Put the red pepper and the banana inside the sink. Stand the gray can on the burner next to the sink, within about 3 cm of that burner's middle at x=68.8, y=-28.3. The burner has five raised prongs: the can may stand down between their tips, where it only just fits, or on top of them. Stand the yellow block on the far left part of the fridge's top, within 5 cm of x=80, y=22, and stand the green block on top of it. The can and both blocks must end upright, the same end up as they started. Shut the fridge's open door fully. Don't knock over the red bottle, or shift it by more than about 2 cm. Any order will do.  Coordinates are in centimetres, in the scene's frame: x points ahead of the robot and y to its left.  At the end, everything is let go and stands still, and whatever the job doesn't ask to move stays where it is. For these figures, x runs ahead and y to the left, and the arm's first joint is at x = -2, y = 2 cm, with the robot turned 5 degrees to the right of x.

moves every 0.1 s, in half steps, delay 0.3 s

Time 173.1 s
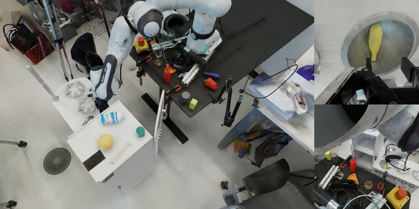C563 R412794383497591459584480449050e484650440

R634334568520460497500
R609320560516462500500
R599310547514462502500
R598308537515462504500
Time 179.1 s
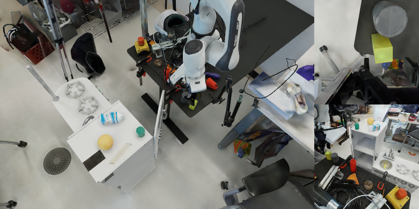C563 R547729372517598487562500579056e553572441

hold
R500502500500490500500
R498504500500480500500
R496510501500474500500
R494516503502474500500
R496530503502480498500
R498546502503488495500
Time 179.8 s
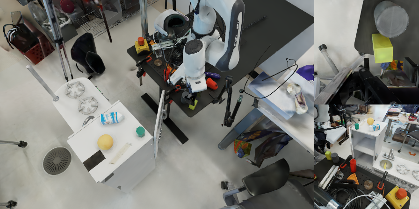C563 R547728372516598487557501582056e552572441

R500556500503494495500
R499562494
R498550488
R500536484
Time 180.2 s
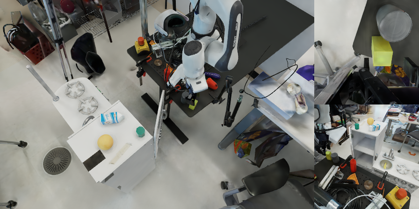C563 R547731374517598489550501587056e551573439

R502524482
R502514482
R502510484
R502510486
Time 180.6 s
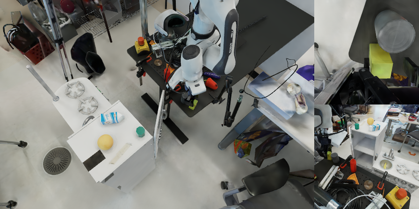C563 R546736374517598490549500587056e548575435

R500510488
R501510492
R499508496
hold
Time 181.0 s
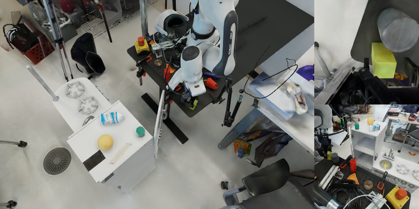C563 R547737373518598489549500587056e546576433

hold
hold
R500496502
R500496502
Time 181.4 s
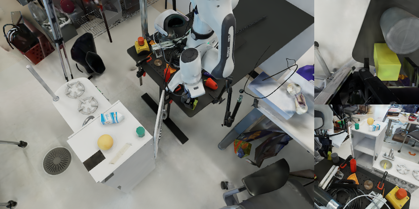C563 R546738372519598490550500587056e545577432

R500496502
R500496502
R500496502
R500496502
R500496502
R500496502
R500496502
R500496502
R501496504
R501498504
R503500504
R503500504
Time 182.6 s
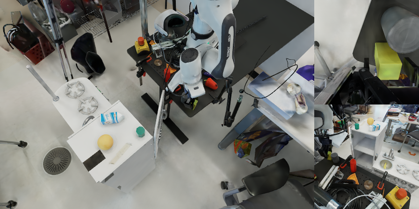C563 R546738372518598489550500587056e545577432

hold
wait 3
R502500500500500500460
R500500500500500500460
R500500500500500500460
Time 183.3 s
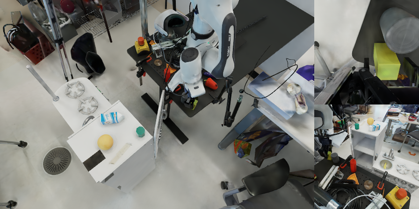C563 R546738372518598489549500587056e545577432

R500500500500500500460
R500500500500500500469
R500500500500500500470
R500500500500500500470
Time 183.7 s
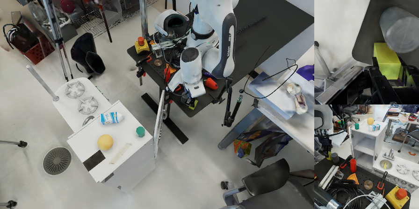C563 R547738372518598489549500587031e545577432

R500500500500500500470
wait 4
R500472498
R498446498
R482404484503510504490
R464370475503520508490
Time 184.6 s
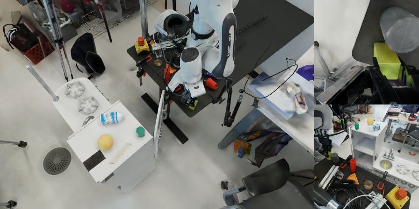C563 R546737372518598489549501587031e547576434

R438350458506534513490
R420342446506544517490
R402348435507554519490
R391360428509560519490
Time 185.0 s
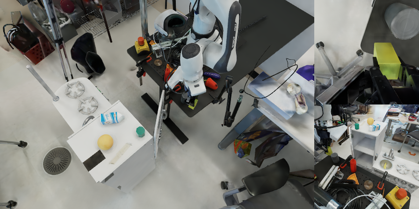C563 R543723367515598488556501583031e552572443

R374380422508562517490
R361400416510562513490
R346424410509558505490
R338442405508556497490
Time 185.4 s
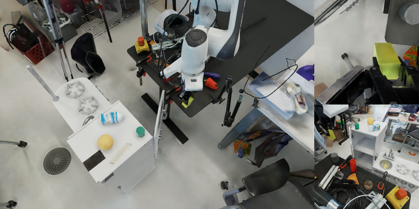C563 R532703358503599488574506567031e558568454

R329468398507552493490
R320488395507550491490
R317506390509550491490
R317518386509550489490
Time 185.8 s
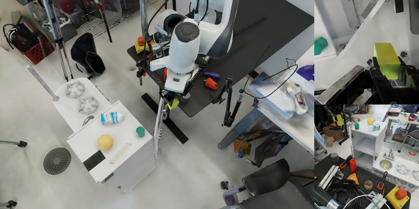C563 R510686345496599489591509540031e553569451

R320528377507550491490
R321538373505552491490
R326552366499556494490
R330562362494558497490
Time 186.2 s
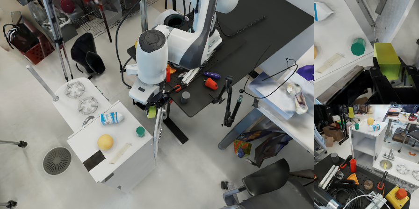C563 R490682333497599490598505519031e542575440

R339576358492558499490
R349586357492556501490
R367598367492552501490
R379606379492548501490
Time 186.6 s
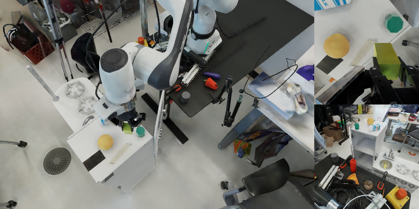C563 R465684313497599485599501488031e527590424

R405612412496534501490
R425614440500522500490
R447602467502514500490
R462586485502508502490
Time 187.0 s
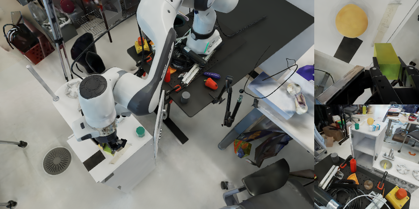C563 R451693295493598480594499465031e519609411

R471574496504506501490
R476564503504504501490
R477558507
R477556511
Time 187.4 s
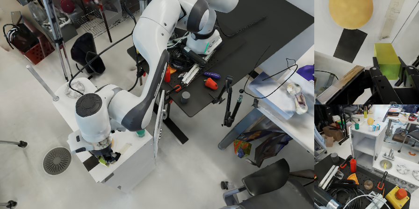C563 R447702290492597479592499461031e516622406

R478554513
R478554513
R477550511
R477548511
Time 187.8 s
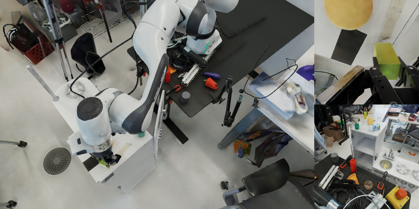C563 R447705290493598479592499461031e516624405

R477544511
R477544511
R477542511
R477542511
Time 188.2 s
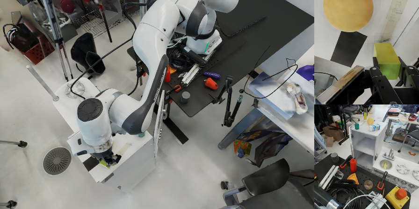C563 R447706290493598480592499461031e516625404

R479538509
R484526502
R492512497
R497504496
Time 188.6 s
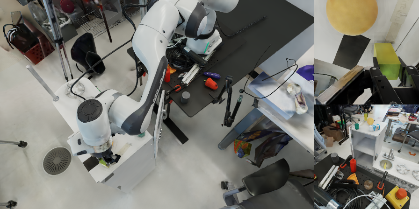C563 R446709291492598481592500460031e516626404

hold
R502504502
R502504502
R502504502
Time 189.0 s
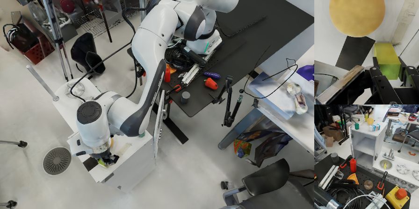C563 R444711291491598481591500460031e515629404

R502504502500500500530
R502504502500500500530
R502504502500500500530
R502500502500500500521
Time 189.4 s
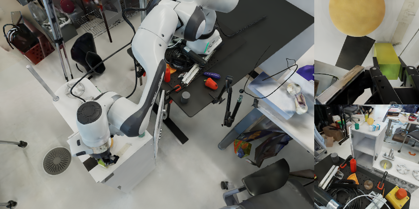C563 R444711291491598481591500459031e515629404

R500492502500500500512
R500488502
R501488504
R501488504
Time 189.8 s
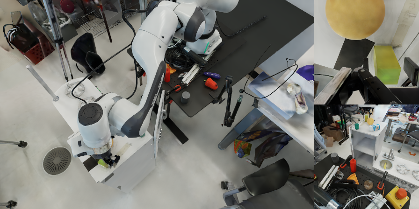C563 R444713291491598481591500459059e515630403

R501490504
R501492504
R503498506
R503500506
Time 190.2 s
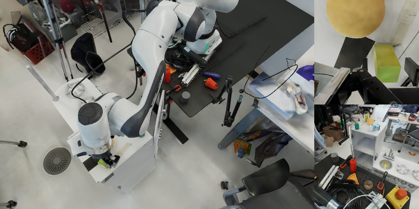C563 R444712291491598480591500459060e515630404

R503502506
R506478511
R508454517
R531432536502502498500
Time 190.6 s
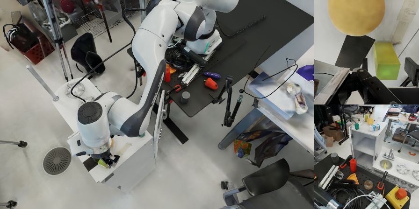C563 R444711291491598480591500459060e515628404

R553422551504504497500
R582438570506506497500
R602458583506508497500
R613482592502510500500
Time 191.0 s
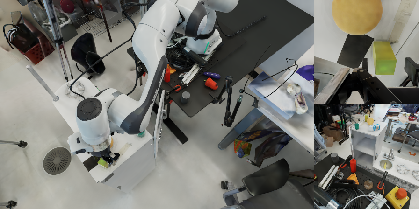C563 R445706292491598481591500459060e516623405

R618498599498510502500
R616512607495510505507
R615522616493508505507
R611528620489508508505
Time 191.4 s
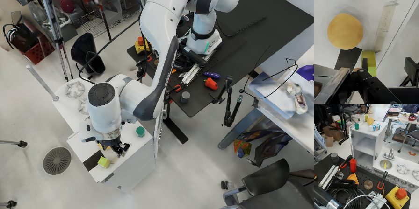C563 R458696301490598481589500454060e524602413

R605524619483508510500
R583522592483506510500
R563522566485504510500
R539518533489500510500
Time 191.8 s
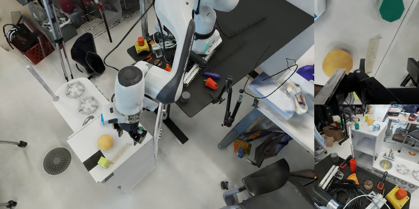C563 R472701316487596477586499449067e532588422

R519518506493498507500
R506510487495496507500
R499504476497496506500
R498498470497494506500
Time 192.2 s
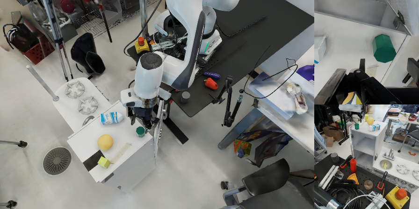C563 R480705326484595473584499446067e537581428

R497494466497494506500
R497494464497494506500
R495492464497494506500
R495492466497494506500
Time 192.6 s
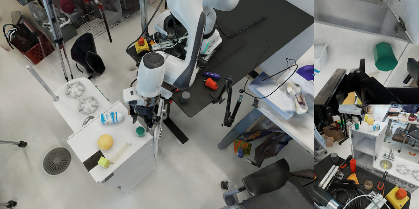C563 R481707328484595473584499446067e538581429

R495492466497494506500
R496494468497496505500
R494498473
R493502481
R492506489
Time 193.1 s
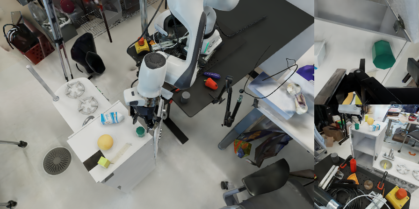C563 R481706327483594472585500447067e538581428

R495506495
R498504498
hold
hold
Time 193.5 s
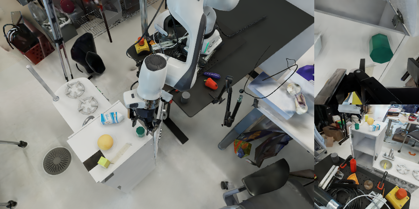C563 R481706324482594471585500448067e537582427

R501496504
R501498504
R501498504
R501498504
R501498504
R501498504
R501498504
R503498504
R503498504
R503498504
R503498504
R503498504500510500500
R503498504500518500500
R501500504500532500500
R503502504500544500500
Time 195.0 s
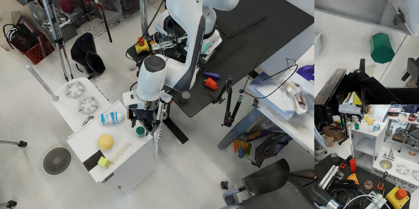C563 R480707324482594471585500447067e537583426

R504502501502546500500
R506506501502546500500
R502514500504536499500
R495522497506528499500
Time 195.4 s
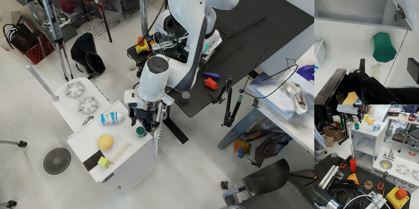C563 R479706324477594473575499434067e540583425

R492536497506516499500
R489546495506508501500
R492552497506504501500
R495554497504502501500
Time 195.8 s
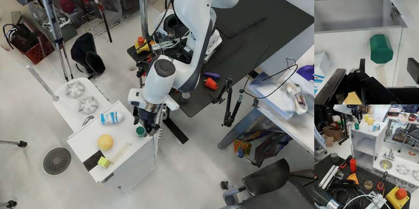C563 R480707324474593476562497422067e543583423

R497540490
R496526488
R496514486
R496508486
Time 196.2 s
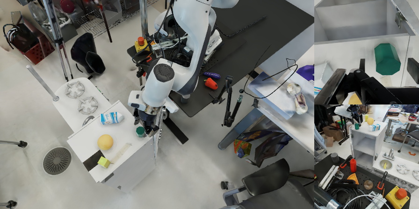C563 R480713326474594479560499420067e543585421

R496506486
R496506486
R496506486
R497508490
R497506494
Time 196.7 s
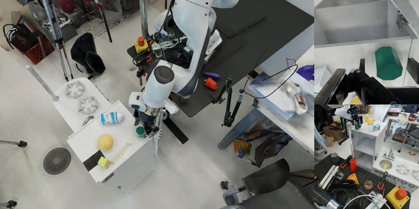C563 R480714326473594479560499420067e543586419

R498504498
hold
hold
hold
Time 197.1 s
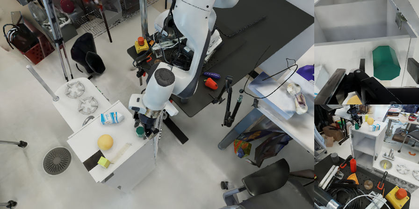C563 R480715324473594479560500420067e543587418

R502498502
R502498502
R502498502
R502498502
R502498502
R502498502
R502498502
R502498502
R502498502
R502498502
R502498502
R502498502
R502498502502500500460
R503498504502500500460
R503498504502500500460
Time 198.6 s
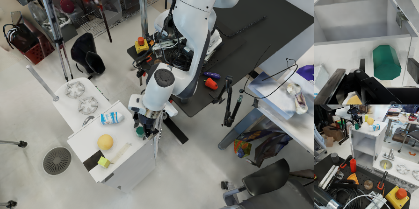C563 R479716324473594479560500420067e543587418

R503500504502500500460
R501500504502500500460
R501502506502500500462
R501502506502500500462
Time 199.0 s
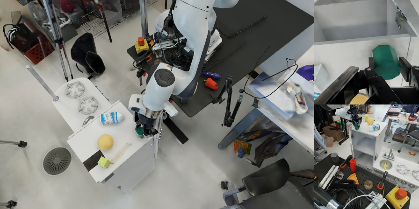C563 R479715324472594479560500420038e543587418

R501500504502500500462
hold
hold
hold
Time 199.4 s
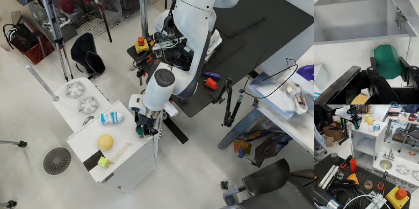C563 R479715324473594479560500420038e543587418

hold
R498476500
R496450499
R472422474500496500490
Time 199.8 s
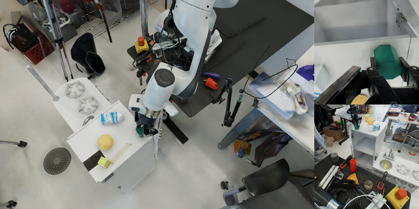C563 R480715324473594480560500420038e543587418

R448404446500490500490
R413412413502482498490
R388430388501478496490
R374448372499478496490
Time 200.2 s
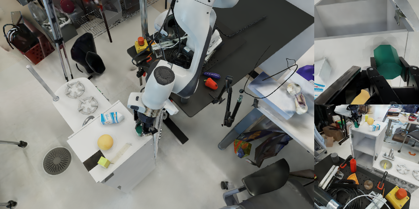C563 R478707323473594480560501420038e542586420

R366466359498478498490
R374480360496480501490
R382486363496480501490
R401506378494482499490
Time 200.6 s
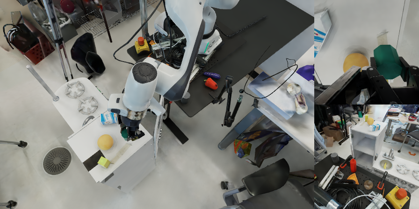C563 R465694313475595480566501425038e538588419

R415522393494484499490
R439540422494488499490
R458552443494492499490
R477554461495494497490
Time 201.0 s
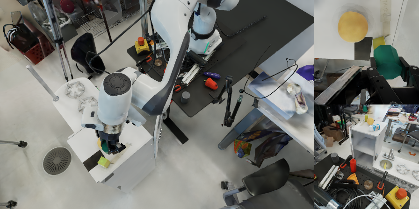C563 R450689298475594478572502430038e529600411

R486550470495496497490
R489540475495496497490
R489534481494496497490
R490528483494496497490
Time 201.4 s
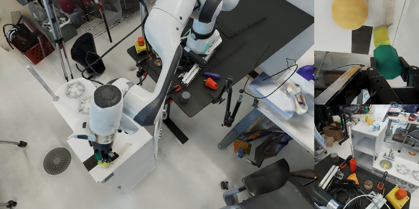C563 R445694292475594477573503432038e525610406

R490526483494496497490
R490524483494496497490
R490522483494496497490
R489520481494496497490
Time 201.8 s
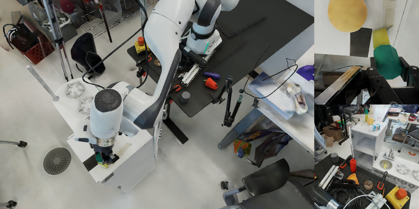C563 R445697292475594478574503432038e524612405

R489518481494496497490
R490518483494496497490
R490518483494496497490
R490516487494498497490
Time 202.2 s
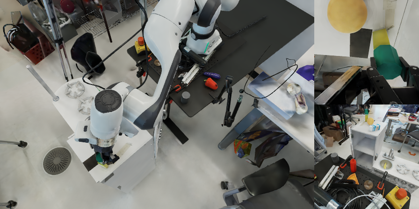C563 R445697292475594478574503432038e524612405

R490510489
R493504491
R497500492
R501498496
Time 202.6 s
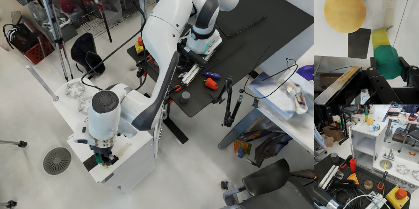C563 R444699291478594476574500433038e523614405

R504496497
hold
hold
R501500504
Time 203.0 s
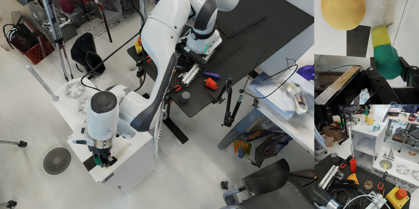C563 R443700289478594474575500433038e522616405

R501500504
R501500504
R501500504
R501500504
R501500504
R501500504
R501500504
R501500504
R503500504
R503500504
R501508504
R498514502
R498512502
R500510500
R500510500500500502523
